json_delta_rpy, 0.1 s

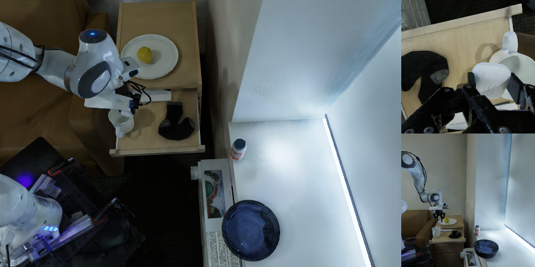R 444 44 157, -1 -6 -100, -50 86 -5, 44. Camera 193 -508 1052, 35 29 -89, 65 -76 1

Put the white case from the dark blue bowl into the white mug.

{"arm": {"position": {"x": 1.1, "y": 12.1, "z": -4.9}, "rotation": {"roll": 0.0, "pitch": 0.5, "yaw": 0.9}, "grip": 0.04}}
